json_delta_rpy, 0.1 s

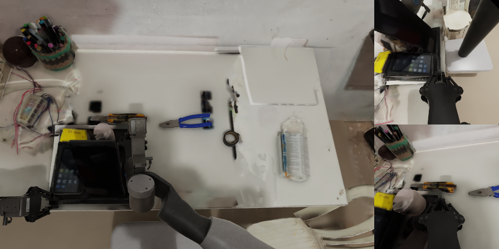R 450 108 17, 79 20 -58, 12 -98 -17, 14. L 251 306 19, 11 -71 -69, -99 2 -17, 14. Camera 149 -4 842, 38 -7 -92, -4 -100 7

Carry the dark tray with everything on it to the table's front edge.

{"right": {"position": {"x": -0.2, "y": -0.2, "z": 0.5}, "grip": 0.00}, "left": {"position": {"x": 0.3, "y": 0.2, "z": -0.4}, "grip": 0.00}}
